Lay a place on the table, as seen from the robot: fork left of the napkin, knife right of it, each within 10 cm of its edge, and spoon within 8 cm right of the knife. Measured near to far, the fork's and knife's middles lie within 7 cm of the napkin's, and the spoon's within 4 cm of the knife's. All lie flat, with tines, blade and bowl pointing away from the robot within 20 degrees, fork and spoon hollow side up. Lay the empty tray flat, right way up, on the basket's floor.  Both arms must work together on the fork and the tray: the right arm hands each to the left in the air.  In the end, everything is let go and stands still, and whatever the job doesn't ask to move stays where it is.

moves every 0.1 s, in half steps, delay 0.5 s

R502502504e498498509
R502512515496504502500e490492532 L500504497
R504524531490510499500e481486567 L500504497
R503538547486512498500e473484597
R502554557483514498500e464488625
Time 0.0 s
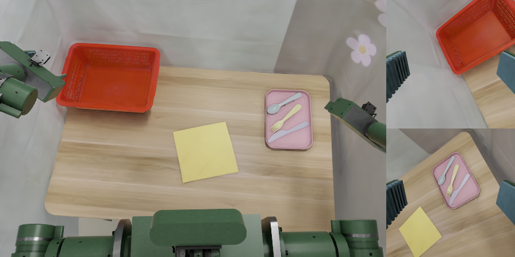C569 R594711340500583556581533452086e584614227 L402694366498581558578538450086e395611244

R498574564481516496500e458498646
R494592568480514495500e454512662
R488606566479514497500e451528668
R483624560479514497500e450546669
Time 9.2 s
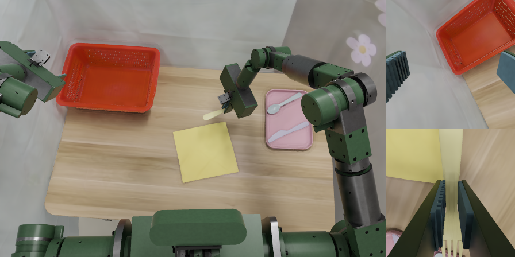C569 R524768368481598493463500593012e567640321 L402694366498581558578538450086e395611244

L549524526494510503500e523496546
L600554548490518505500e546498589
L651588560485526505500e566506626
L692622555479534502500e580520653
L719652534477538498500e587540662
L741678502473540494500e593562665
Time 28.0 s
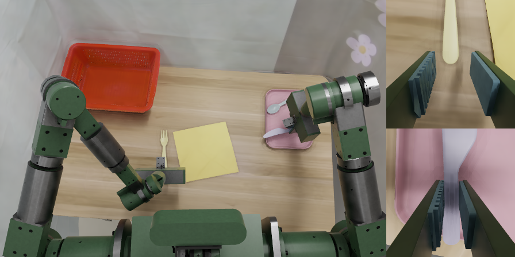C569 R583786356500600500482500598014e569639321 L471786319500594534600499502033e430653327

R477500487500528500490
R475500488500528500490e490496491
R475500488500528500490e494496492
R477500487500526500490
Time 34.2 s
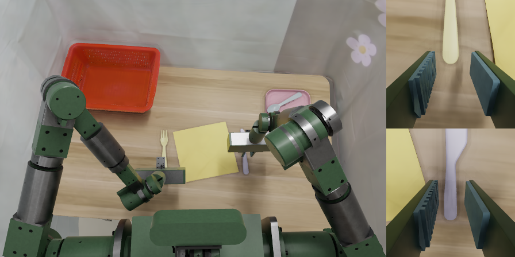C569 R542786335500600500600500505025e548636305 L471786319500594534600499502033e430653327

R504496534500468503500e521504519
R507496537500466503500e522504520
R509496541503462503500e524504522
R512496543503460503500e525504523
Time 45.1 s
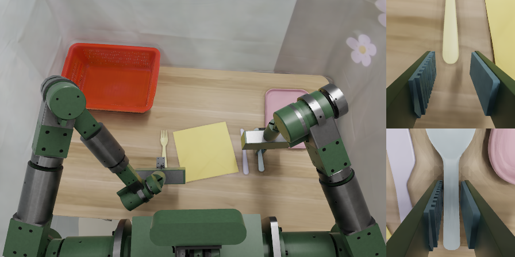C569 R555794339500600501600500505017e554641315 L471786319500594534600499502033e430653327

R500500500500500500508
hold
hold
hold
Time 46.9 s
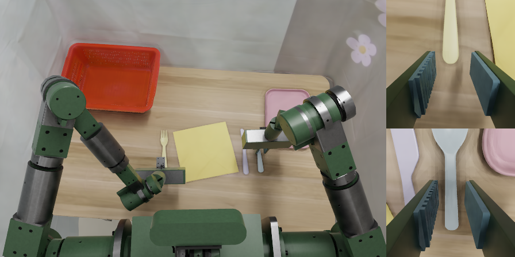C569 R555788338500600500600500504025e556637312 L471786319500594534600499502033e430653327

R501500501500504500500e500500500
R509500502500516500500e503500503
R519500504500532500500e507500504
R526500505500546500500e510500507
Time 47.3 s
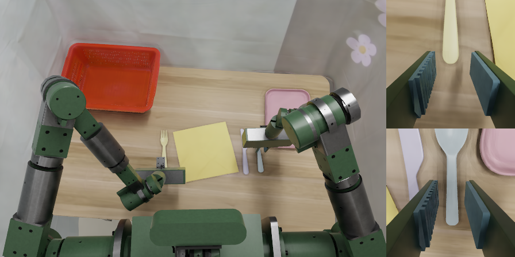C569 R555787339500600500600500504025e557636310 L471786319500594534600499502033e430653327

R534498504497558500500e512500508
R538498506497566500500e514500508
R543500507500574500500e517500511
R547500505500578500500e517500511
R548500507500580500500e517500511
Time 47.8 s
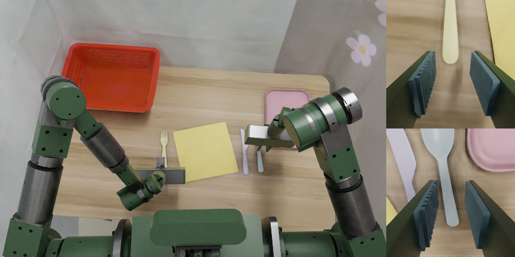C569 R558786340500600501598500482025e558635311 L471786319500594534600499502033e430653327

R547500505500578500500e517502511
R545498504499576499500e517500511
R544498502499572499500e516500509
R540500501500560500500e514502508
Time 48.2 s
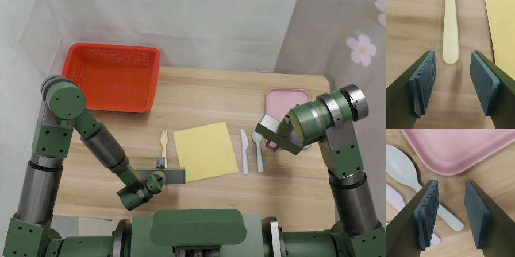C569 R567786342500600500575500433025e561635312 L471786319500594534600499502033e430653327

R533500500500552500500e510502507
R524500500500538500500e509500505
R514500502500522500500e506500503
R504500501500508500500e503500500
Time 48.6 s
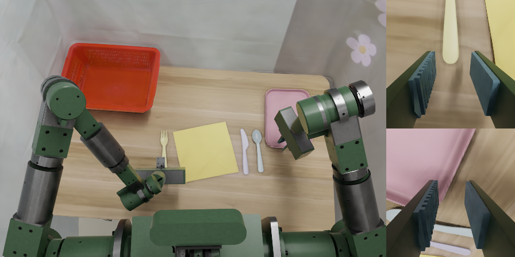C569 R577785343500600500526500404025e564635314 L471786319500594534600499502033e430653327

hold
hold
hold
hold
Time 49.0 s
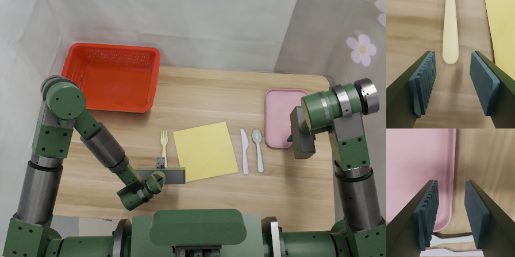C569 R582785343500600500498500400025e566635315 L471786319500594534600499502033e430653327

R501510499 L505494507497490500500
R501520499 L509486514496482499500
R500526497 L513482518496480496500
R500526497 L513484518496480496500
R499524499 L513484518496480496500
R500524500 L512484517496482496500
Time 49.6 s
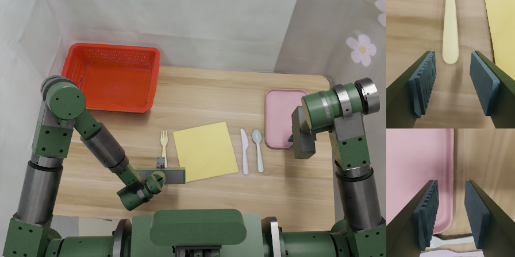C569 R583786343500600500497500400025e567636317 L471786319499595533600500504033e429653327

R500518500 L512484517496482496500
R499512499 L512484517496480496500
R499506499499500499475 L512482517496480496500e494486492
R500502500499500499475 L512484517496480496500e497486489
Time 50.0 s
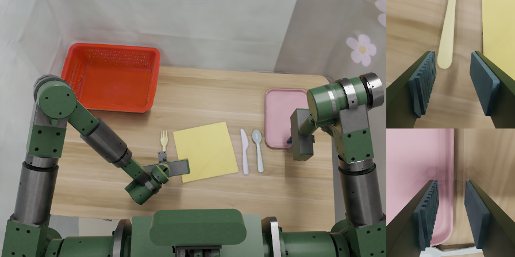C569 R583791342500600500497500400025e571639321 L474782323497596529598497519033e426651327

R500500500500500500491e514500502 L513484518496480496500
Re520498502 L512484517494480497500
L512484517494480497500
L512484517496482496500
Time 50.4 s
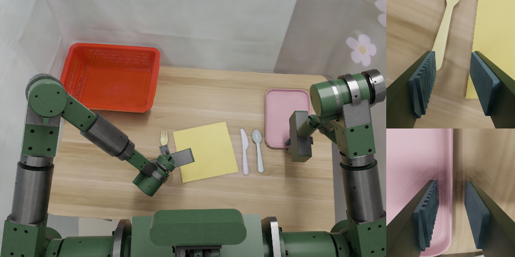C569 R582794342500600499497499400009e573641323 L476779326496597526594495533033e424650326

L513484518496482496500e500488492
L513484518496480496500e504488490
R500490500 L512482517497480497500
R500480500 L512484517496480496500
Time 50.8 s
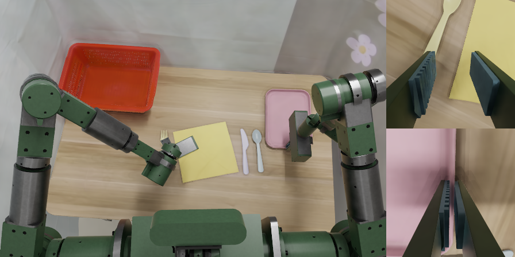C569 R582794343500600499497499400005e574641323 L479775330495598521588494547033e422649325

R501476499 L513484518496480496500
R501472501 L512484517494480497500e503494494
R501472501 L511484515494482497500e505492491
R500472503 L513484518496482496500
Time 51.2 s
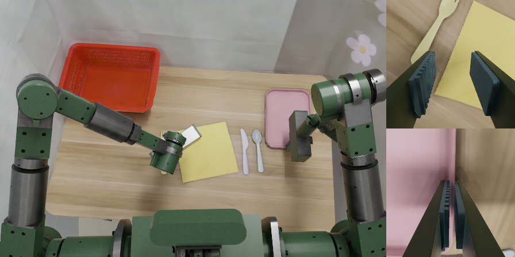C569 R582794342500600499497499400005e573640322 L482772334494598518580494559033e422648325

R500474500e501482479 L512484517496480496500
R500474500e503480479 L512484517496480496500
R499474501 L513484515496480496500
R501472501 L513484515494480497500e511492491
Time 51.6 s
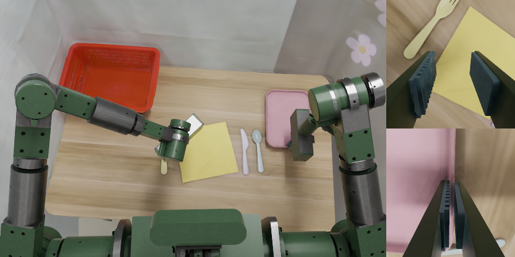C569 R582788342500600498497498400004e570637319 L485768337495599513570494571033e421648325

R501472501 L512484517494480497500e512488487
R500474500 L513482515496480496500
R500474500e505482477 L512482514496480496500
R501472501e510482477 L509480514496478496500
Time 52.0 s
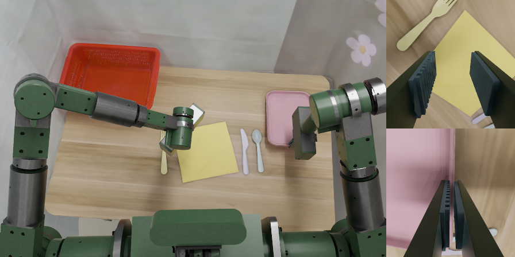C569 R582783341500600498497498400004e569633314 L488765341496599509559495581033e421647324

R500472503 L509478514496478496500e507488487
R500474500 L510478512494478497500e511484485
R500484500 L509478511497484497500
R501496501 L507478510497490497500
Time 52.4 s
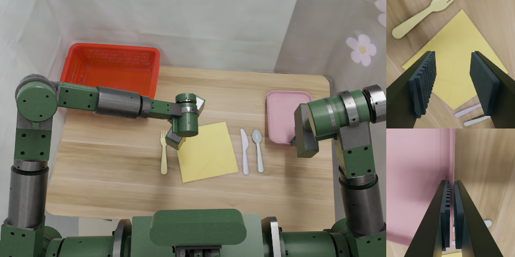C569 R583777341500600498497498400004e566630309 L490761344498600505546497589033e422646323

Re521496503 L503486506
Re523494502 L503486506e511486485
L504484504e515482481
L504482504
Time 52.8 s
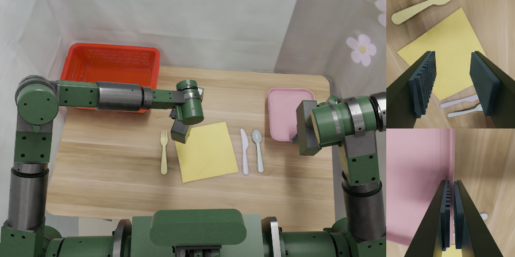C569 R582772341500600498497498400004e567627305 L492756347500600502532498595033e423644322

L503486503
L503486503
L501486501
Re516496501 L500488503
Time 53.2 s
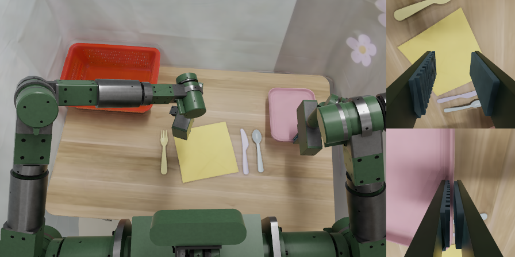C569 R583772342500600498497498400004e569627305 L493753348501600500530499595033e424643320

Re516496501 L501488501
L500490500e505490488
L500492500e505490488
L499490501
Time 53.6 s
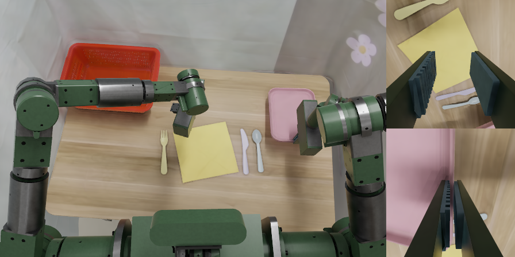C569 R583772342500600498497498400004e569627305 L493750349500600500530500595033e424641319

L500492500
L501494501
L501494501
L500494500
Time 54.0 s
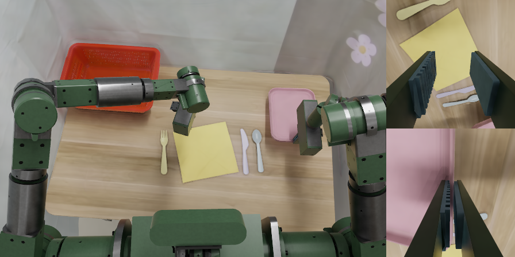C569 R583772342500600498496498400004e571626305 L493748349501600500530500595033e424640317

L500494500
L500496500
L500496500
L500494500
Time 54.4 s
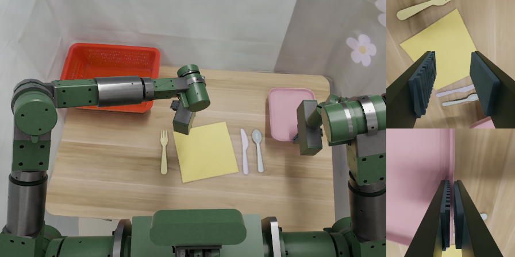C569 R583772342500600498497498400004e571626305 L494746349500600500530499595033e425640317

L500494500
L500494500
L500494500
L500494500
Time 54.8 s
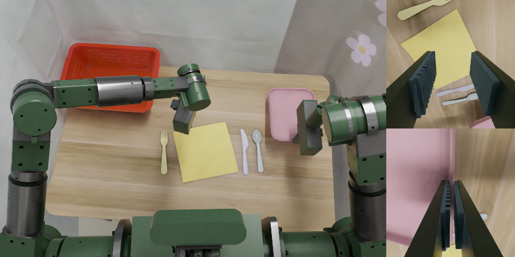C569 R583772342500600498497498400004e571626305 L494746349500600500530499595033e425639316

L500496500
L500498500
hold
hold
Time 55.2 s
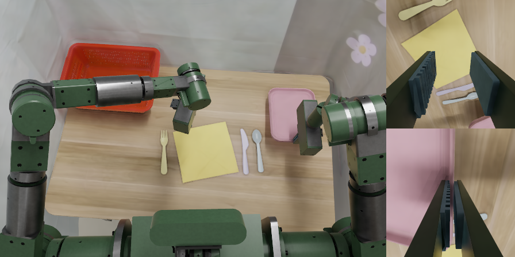C569 R583772342500600498497498400004e571626305 L494744349500600500530499595033e424639316

hold
R490500505499494501497e499500501
R462498517499476507497e500504506
R430494531499454513497e505506510
R403488541499438518497e508508515
R383482544499428521497e509510519
R370474543502420524497e509512522
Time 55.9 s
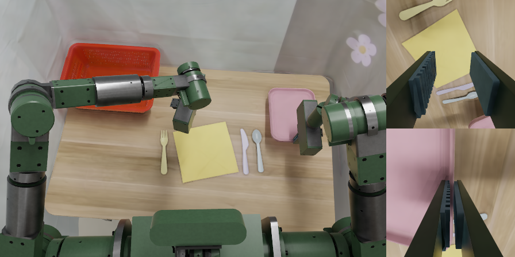C569 R582772342500600498498498400004e571627305 L494744349500600500530499595033e424639316

R371466536505418524497e509512519
R375458535508418524497e509514519
R388456530509426522497e509514519
R408458524509438519497e506512517
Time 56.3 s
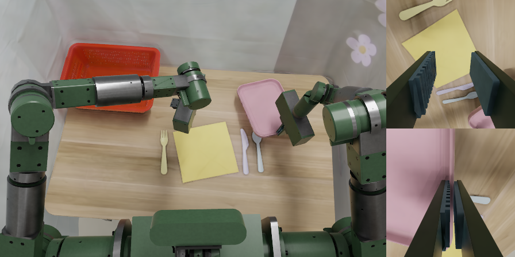C569 R562769351489599496541501409004e572628307 L494744349500600500530499595033e424639316

R433466514508454515497e505510513
R461478507503474508497e503506508
R486492503500490503497e502502504
hold
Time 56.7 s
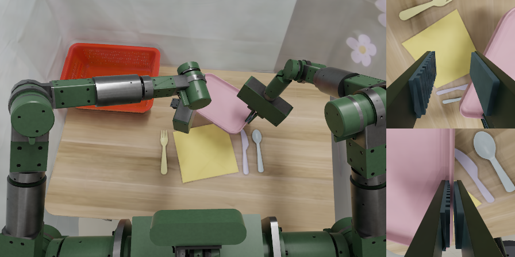C569 R536760358476597490585516450004e574630311 L494744349500600500530499595033e424639316

hold
hold
hold
L500506500501500501495
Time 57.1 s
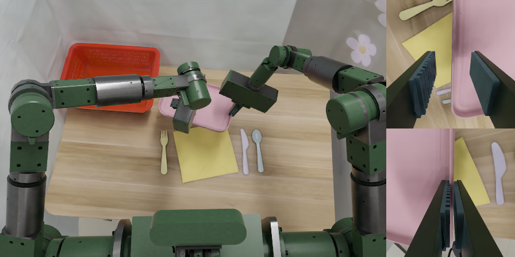C569 R526755360472595487592524470004e575632313 L494744349500600500530499595033e424639316

L500512500503500500495
L500514500
L500510500
L500508500
L501510499
L500510500503500500500
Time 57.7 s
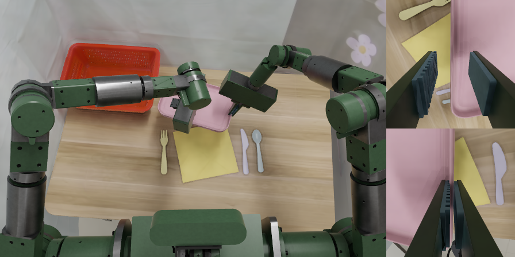C569 R526756360472595487593524470004e575632313 L494744349501600501530498595029e424639316

L500510500
L500508500
L501506501500500500494
L500506500500500500493
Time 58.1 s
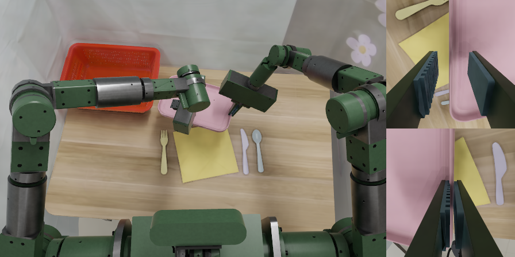C569 R526756360472595487593524470004e575632313 L494746349501600502530498595029e425639316

L500508500
L500506500
L500506500e508496494
L500506500e508496494
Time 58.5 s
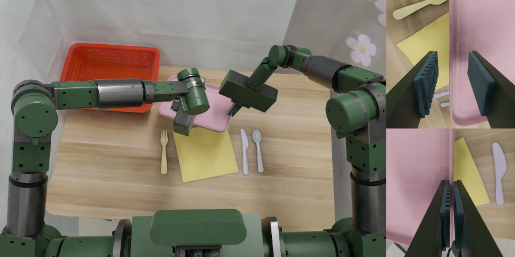C569 R526756360472595487593524470004e575632313 L494748349501600503530497595025e425639316

L500504500
L500506500
L500506500
L500506500
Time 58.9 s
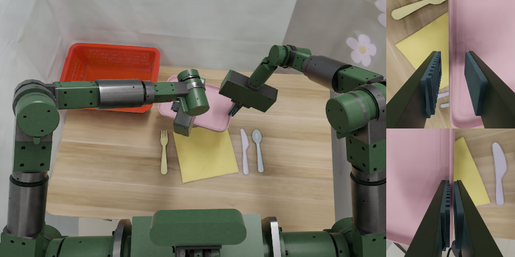C569 R526756360472595487593524470004e575632313 L494750349501600503530497595023e426639316

L500506500
L500506500
L500502500500500500477
L500500500500500500477
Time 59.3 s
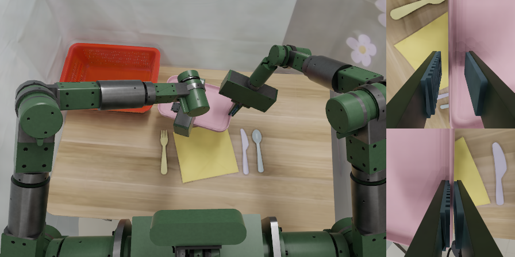C569 R526756360472595487593524470004e575632313 L494750349501600503530497595023e427639316

L500500500500500500493
hold
hold
hold
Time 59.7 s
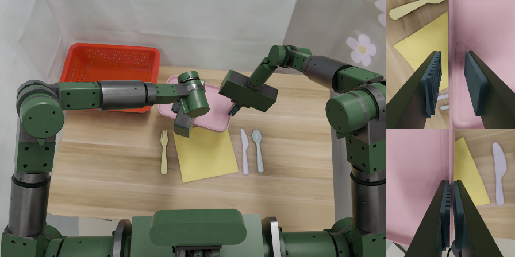C569 R526756360472595487593524470004e575632313 L494751349501600503530497595007e427640316

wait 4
R500500500501500501518
R500500500500500500518
R500500500500500500508
hold
hold
hold
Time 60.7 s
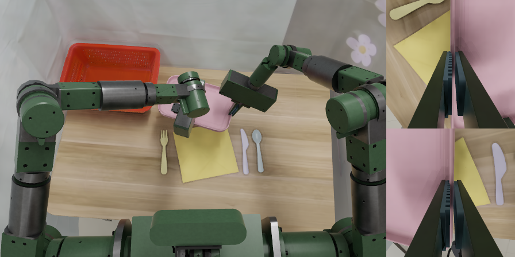C569 R526756360471595487593524471012e575632313 L494751349501600503530497595004e427640316

R503490500
R506480503
R507478504e472488477
R507476504e464488475
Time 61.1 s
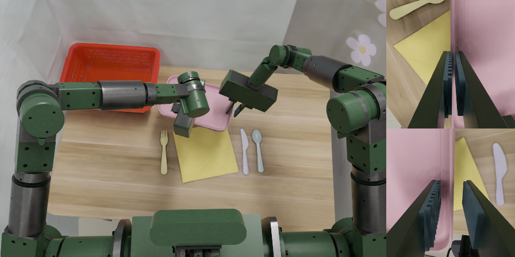C569 R526755360471595487593524471021e575632313 L494751349501600503530497595004e427640316

R507478504
R506480503
R504488501
R503496500e488498492
Re487500496
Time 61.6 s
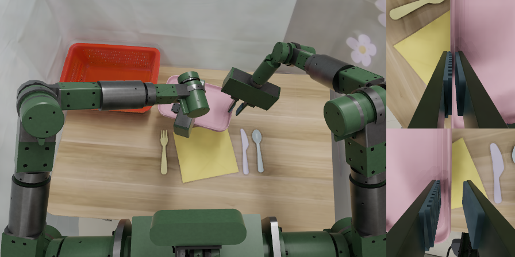C569 R527752360471595486593524471021e573630311 L494751349501600503530497595004e427640316

hold
hold
hold
L486502512e494498500
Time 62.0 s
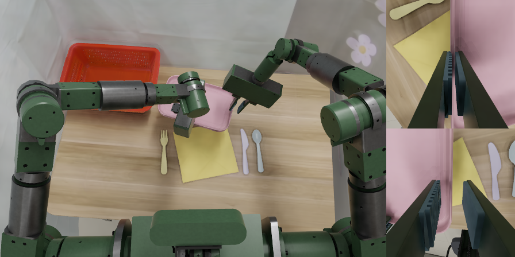C569 R529749361471595487592524471021e571629309 L494751349501600503530497595004e427640316

L445504542499494501497e476494502
L393504575497488503497e453490503
L347502598497484503497e435486503
L320500601497484500497e425486499
L297500593499482499497e419486496
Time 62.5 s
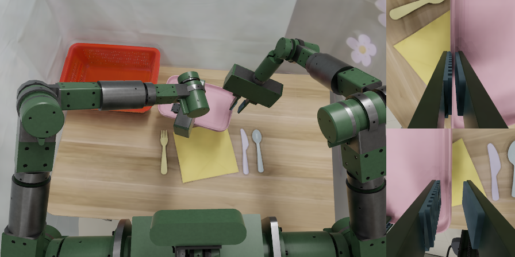C569 R529749361471595487592524471021e570629308 L493752350501600503531497595004e425639316

L296500576500480500497e423488492
L316498558501482499497e435492491
L353496538500486497497e447494492
L410498518500492500497e469498496
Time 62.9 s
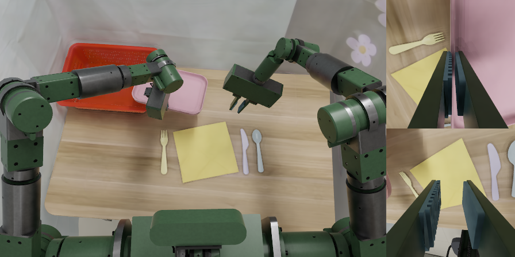C569 R529749361471595487592524471021e570629308 L462753368499600500522500598004e415637316

L466500507e487498496
L494500500
hold
hold
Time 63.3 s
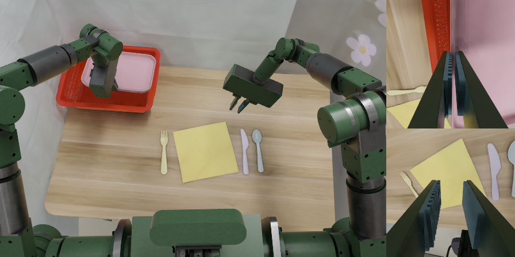C569 R529749361471595487592524471021e570629308 L423752382500600500510500600004e402635315

hold
L500510503
L500520503
L500526500
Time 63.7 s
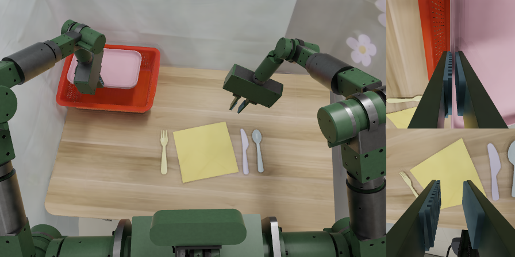C569 R529749361471595487592524471021e570629308 L419752383500600501509499600004e398635315

L500528500
L500528500
L500528500
L500528500
L500526500
L499526499
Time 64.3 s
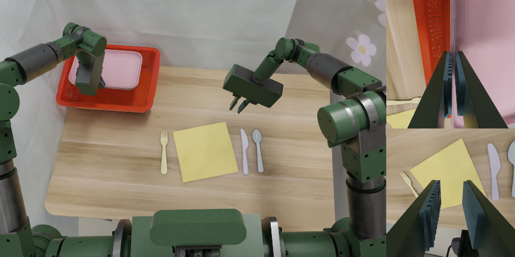C569 R529749361471595487592524471021e570629308 L420757383500600501509499600004e399637317

L499528499
L500528500
L500528500
L500528500
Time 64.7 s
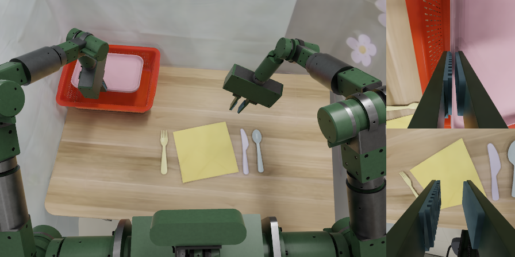C569 R529749361471595487592524471021e570629308 L420762383500600501509499600004e399639319

L500526500
L500526500
L500528500
L500528500
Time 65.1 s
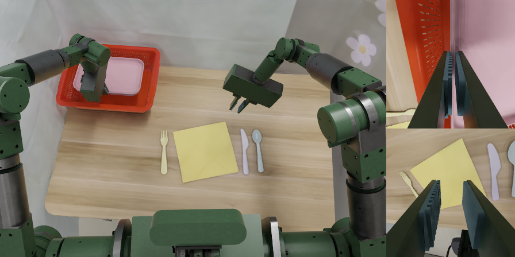C569 R529749361471595487592524471021e570629308 L420768383500600501509499600004e400642322

L500528500
L499526499
L499526499
L500528500
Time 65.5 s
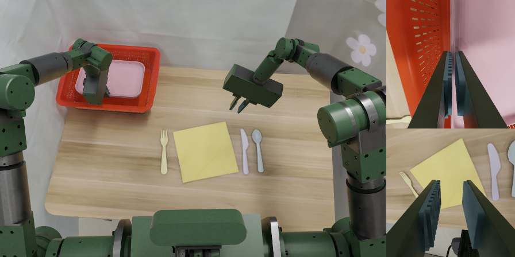C569 R529749361471595487592524471021e570629308 L420774383500600501509499600004e401644324

L500528500
L500528500
L500526500
L501526499
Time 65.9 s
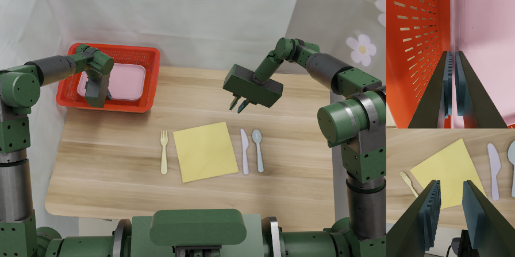C569 R529749361471595487592524471021e570629308 L419779383500600501509499600004e401647327

L501526499
L499522499
L499516499
L500514500
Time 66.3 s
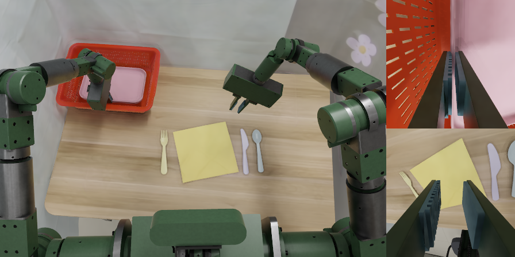C569 R529749361471595487592524471021e570629308 L420785383500600501509499600004e402650329

L500514500
L500510500
L500504500
L500500500500500500514
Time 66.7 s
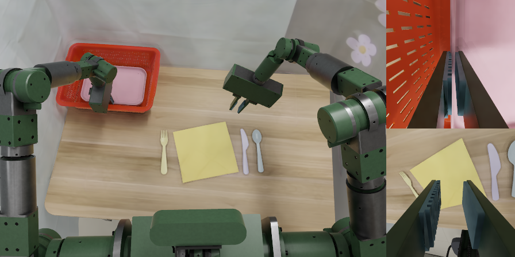C569 R529749361471595487592524471021e570629308 L420789383500600501509499600004e403653331

L500500497500500500506
hold
hold
hold
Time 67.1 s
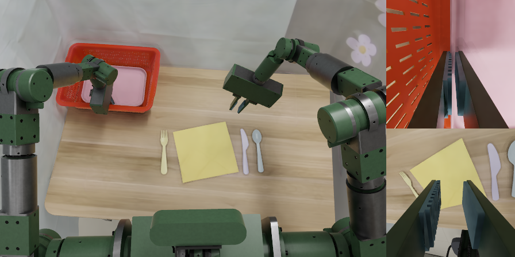C569 R529749361471595487592524471021e570629308 L420791383500600501509499600004e403654332

hold
hold
L500488500
L499476501
